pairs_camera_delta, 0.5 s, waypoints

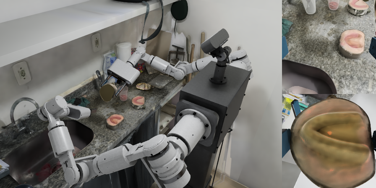R -170 -23 1246, -53 75 -40, 84 50 -18, 87. L -289 76 1207, 30 -1 95, 93 21 -29, 93. Camera 948, 0 -83 -56

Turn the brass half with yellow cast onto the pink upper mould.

R: position x=+1 y=-16 z=-19 rotation rx=-6.9 ry=+0.9 rz=-1.1 grip=-40 | L: position x=+0 y=+0 z=+0 grip=+1
